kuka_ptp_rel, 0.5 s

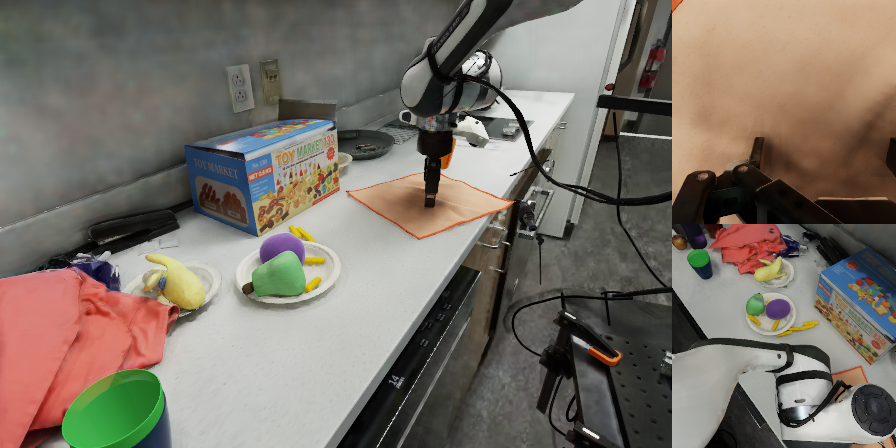R joints -15 26 -23 -113 15 137 -57, 493 -369 2, 2 -1 -100, -18 98 -1, 88. Camera 369 461 378, 36 -81 -47, -92 -38 -4

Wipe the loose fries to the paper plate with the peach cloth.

PTP_REL {A1 2.79, A2 -9.00, A3 -3.46, A4 1.19, A5 -4.85, A6 -9.60, A7 2.92}
GRIP(87.3)
